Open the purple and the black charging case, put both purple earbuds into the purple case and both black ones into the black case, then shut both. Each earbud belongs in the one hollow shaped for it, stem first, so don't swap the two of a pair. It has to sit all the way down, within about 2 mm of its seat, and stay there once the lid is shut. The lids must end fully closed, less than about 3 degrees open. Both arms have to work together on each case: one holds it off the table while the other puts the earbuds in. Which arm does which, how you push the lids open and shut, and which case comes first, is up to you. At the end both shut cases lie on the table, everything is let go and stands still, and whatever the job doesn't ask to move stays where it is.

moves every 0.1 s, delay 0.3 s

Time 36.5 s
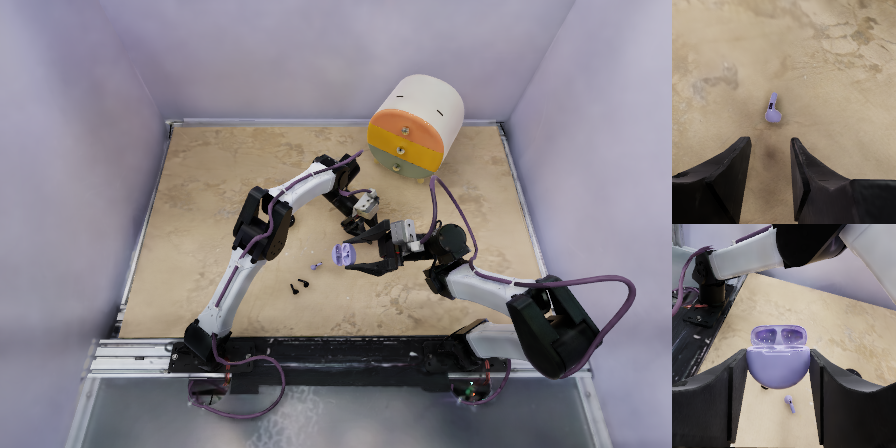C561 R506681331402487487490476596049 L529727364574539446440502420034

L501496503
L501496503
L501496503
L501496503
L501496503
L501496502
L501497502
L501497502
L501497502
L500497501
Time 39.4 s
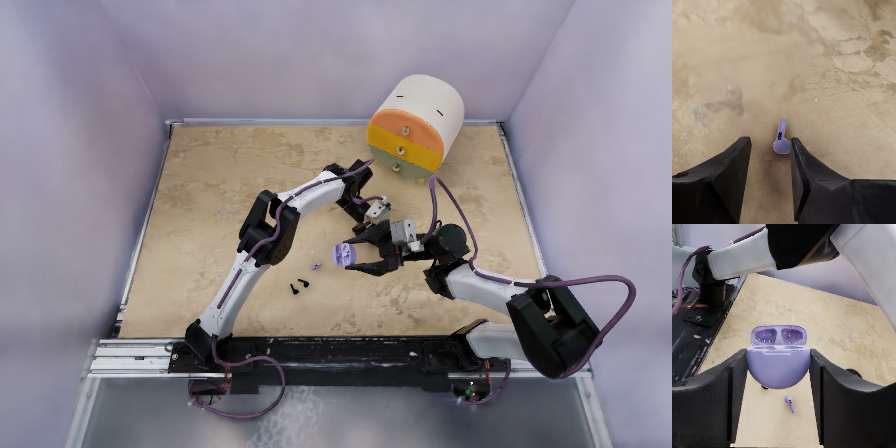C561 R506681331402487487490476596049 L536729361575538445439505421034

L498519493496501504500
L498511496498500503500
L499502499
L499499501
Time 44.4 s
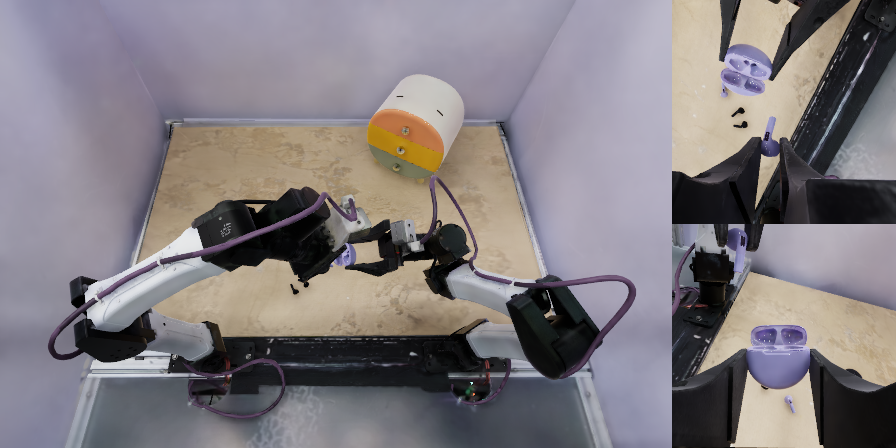C561 R506681331402487487490476596049 L497669320551581530547503412016

L518503514501495495500
L518503511500497495500
L517502508499498495500
L517500508499498495500
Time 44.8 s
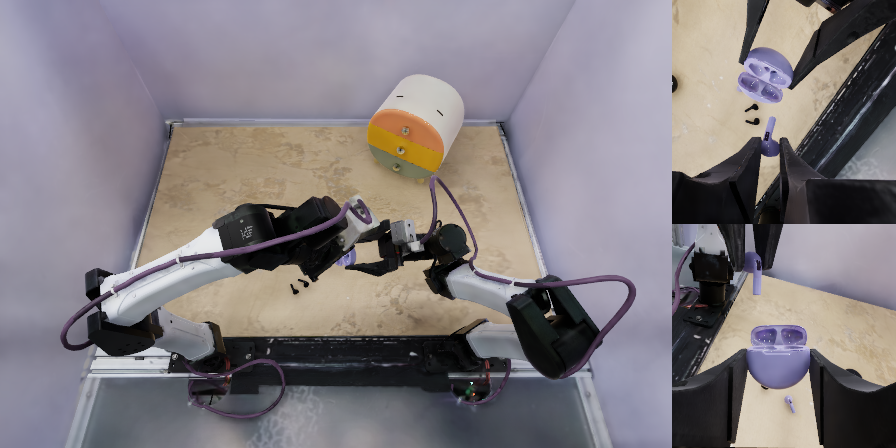C561 R506681331402487487490476596049 L497671323546581537554508416016

L516500507499498496500
L516500507499498496500
L514499506499499496500
L511497504499499496500
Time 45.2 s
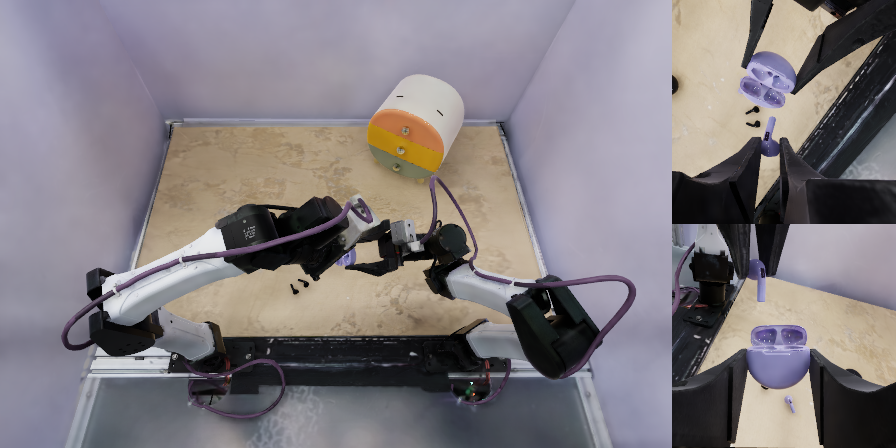C561 R506681331402487487490476596049 L498672325546580538555508417016

L506494501500500496500
L504494499
L502495498
L501496498
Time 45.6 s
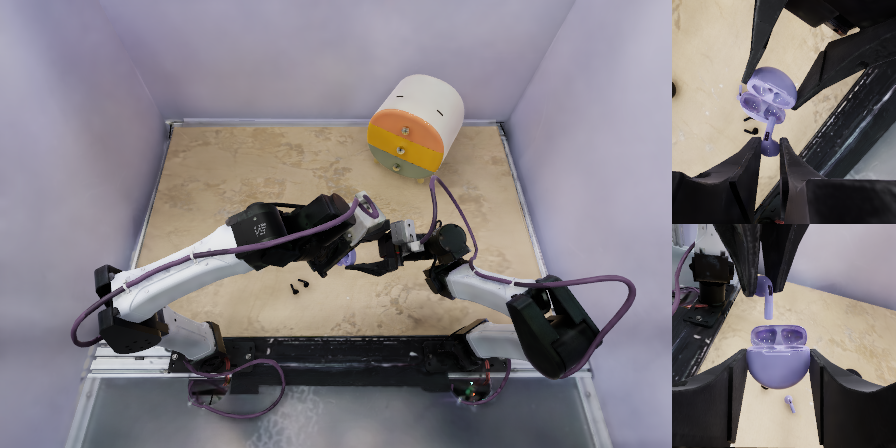C561 R506681331402487487490476596049 L501673327546580539557506418016

L500497498
L499498498
L499499498
L499499499
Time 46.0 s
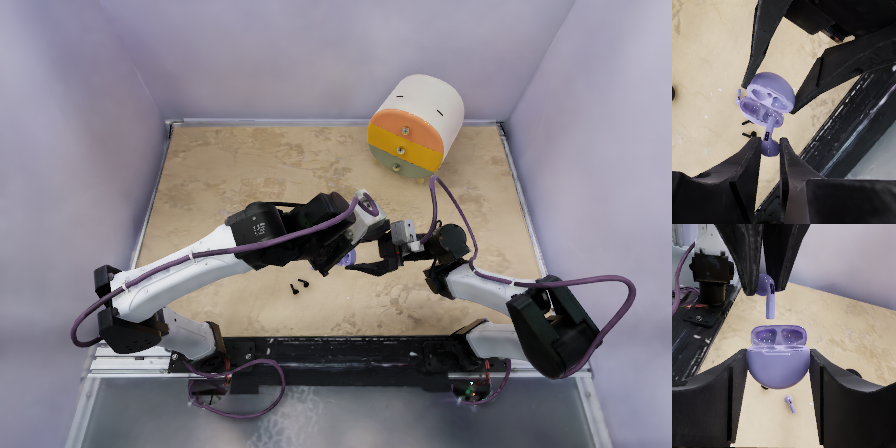C561 R506681331402487487490476596049 L502672327548579539557506418016

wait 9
L500505500
L501509501
L502510502
L503512502
L505513503
L507513503
L507512504
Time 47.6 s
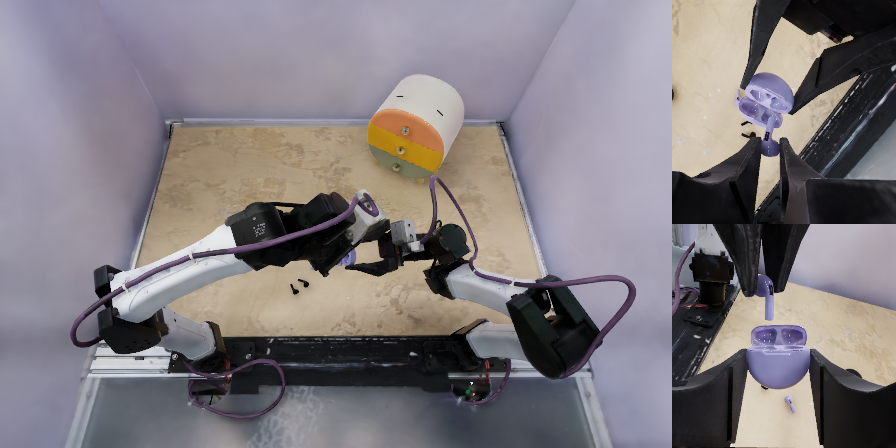C561 R506681331402487487490476596049 L502673327548579538557505418016

L507512504
L508514504
L506514504
L505512503
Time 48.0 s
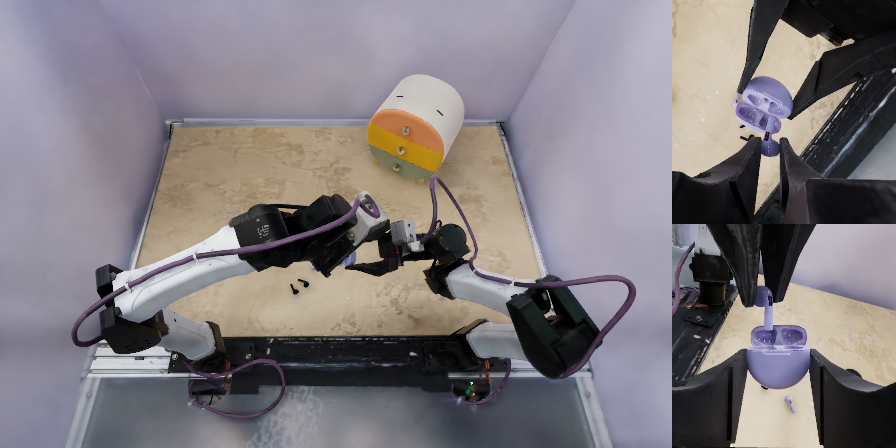C561 R506681331402487487490476596049 L503674327549578539557505418016

L504511503
L503511503
L503511503
L503512503
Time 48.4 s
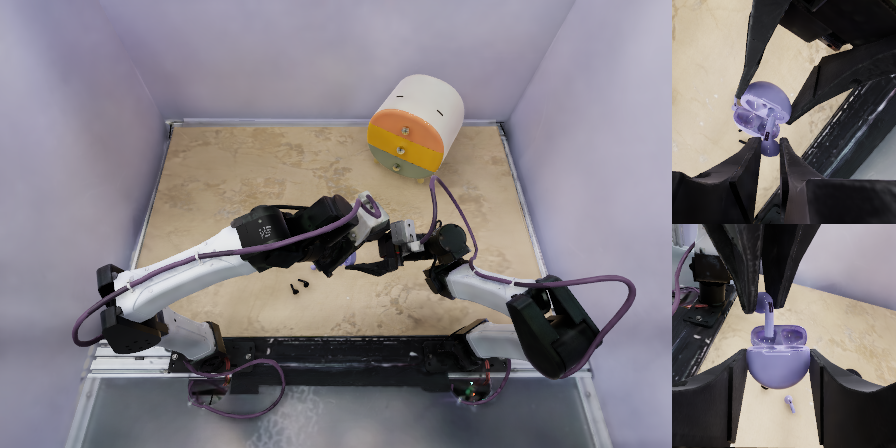C561 R506681331402487487490476596049 L504674327549578539557505418016

L502510502
L502508502
L502505502
L501503501
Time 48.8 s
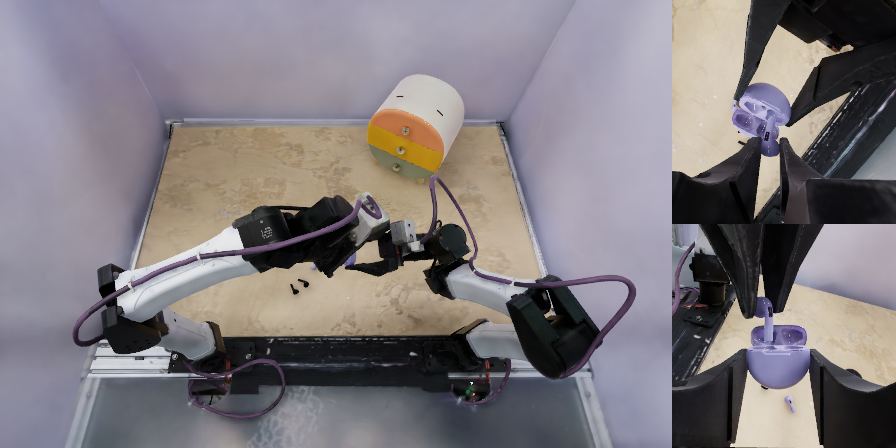C561 R506681331402487487490476596049 L504676327549578539557505418016

hold
hold
hold
L500499500
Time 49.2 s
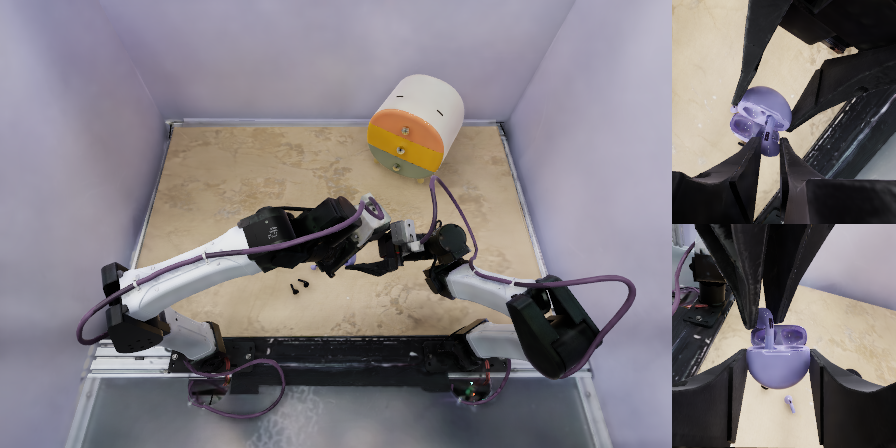C561 R506681331402487487490476596049 L505677328548579538557505418016

L501498501
L502498501500500499500
L503498502
L503497502
L503498502
L504500502
L505501502
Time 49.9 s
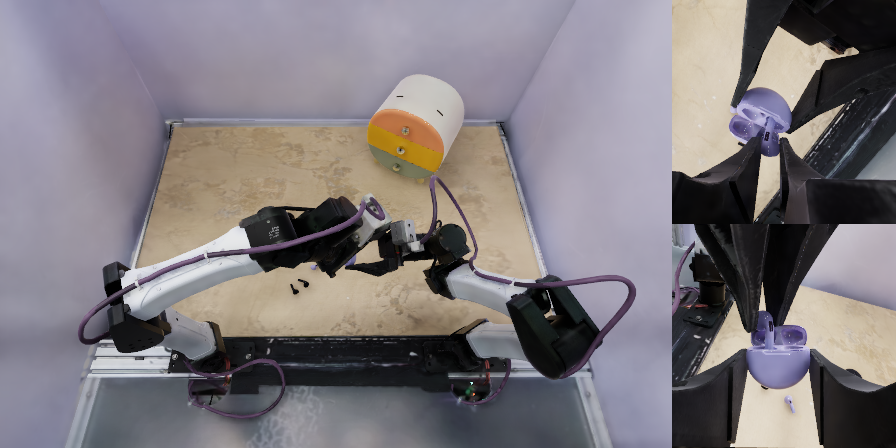C561 R506681331402487487490475596049 L505678328548579538557505418016

L505503502
L505504502
L506506503
L506506503
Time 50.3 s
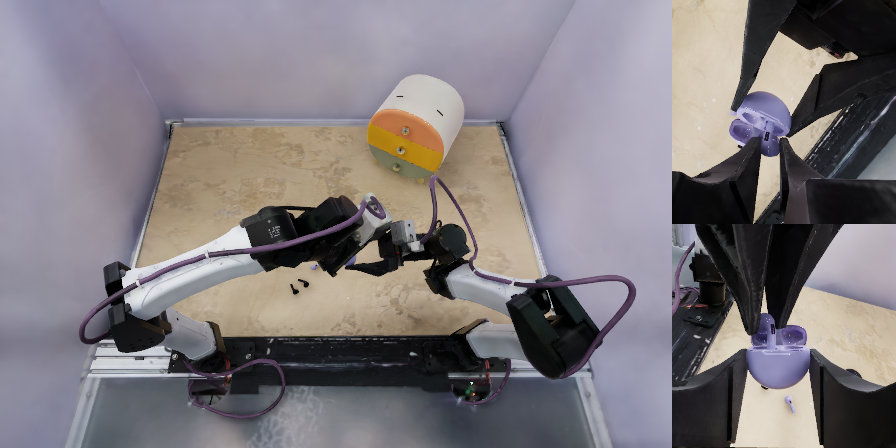C561 R506681331402487487490475596049 L506678329549578538557505418016

L505505502
L504503501
L502500501
hold
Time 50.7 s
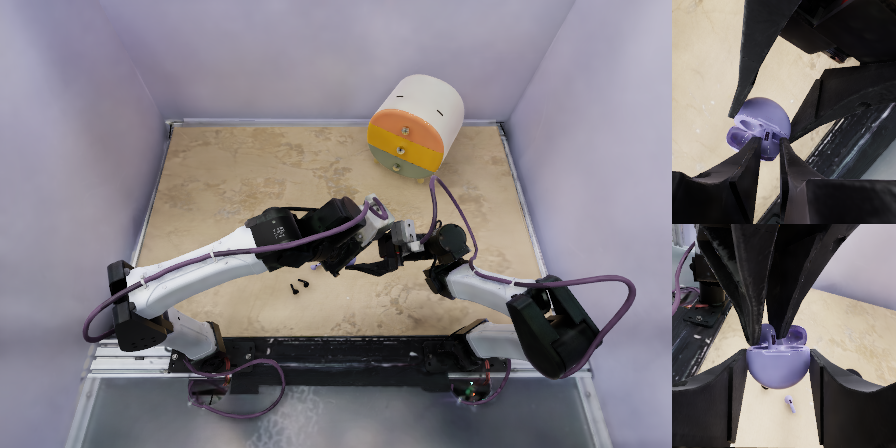C561 R506681331402487487490476596049 L507680329548579538557505418016

hold
L501499500500500500514
L501499500500500500505
hold
